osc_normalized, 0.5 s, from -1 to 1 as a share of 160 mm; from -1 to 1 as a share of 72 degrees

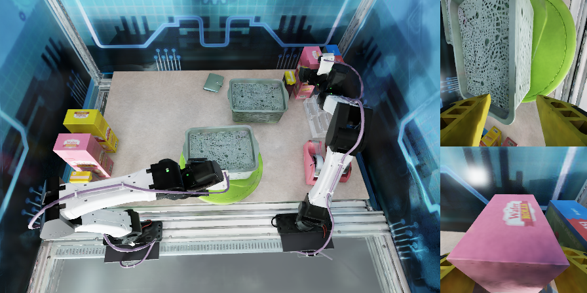R 607 -436 174, 97 5 -23, 6 -100 1, 81. L 136 52 188, 51 -25 -82, -85 0 -53, 62. Camera -173 33 931, 48 -5 -87, -7 -100 2

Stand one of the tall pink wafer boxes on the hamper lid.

[0.012, -0.002, -0.003, -0.001, 0.001, -0.002, -0.74, 0.000, 0.000, 0.000, 0.000, 0.000, 0.000, -0.34]
